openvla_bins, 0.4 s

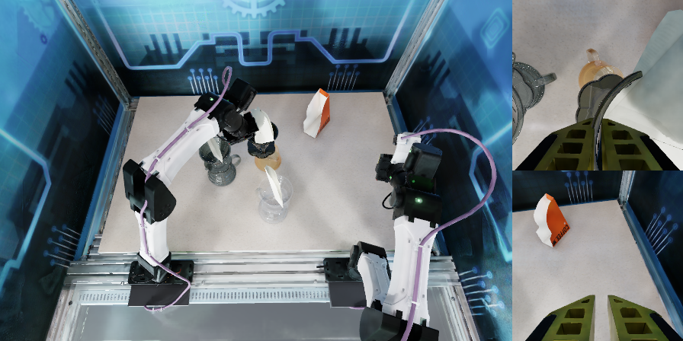R 367 -31 777, 16 -42 89, 98 13 -12, 9. L -26 -111 888, 27 13 95, 90 -38 -20, 5. Camera 941, -2 -49 -87

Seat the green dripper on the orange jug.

128 128 128 128 128 128 26 134 137 141 128 127 127 0
